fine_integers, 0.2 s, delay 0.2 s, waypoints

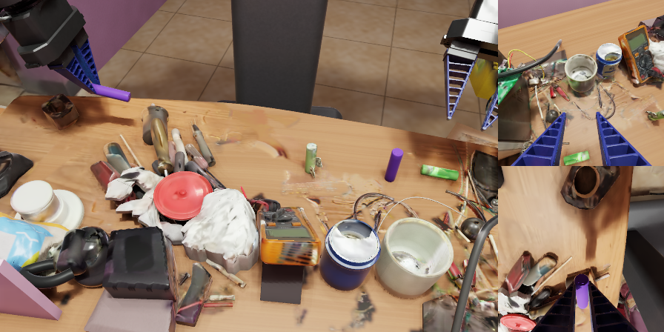R 203 -308 96, 1 20 -98, -100 6 1, 16. L 304 229 170, 74 -29 -61, -36 -93 0, 38. Camera 674 4 501, -63 -8 -78, -11 99 -1
20312,-30837,9649,-20502,21809,2125,1619,30423,22881,16993,26328,-4950,12989,3828

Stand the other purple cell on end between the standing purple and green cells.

20986,-27747,13649,-24222,18648,1733,0,30386,22927,17069,26319,-4960,12992,3948
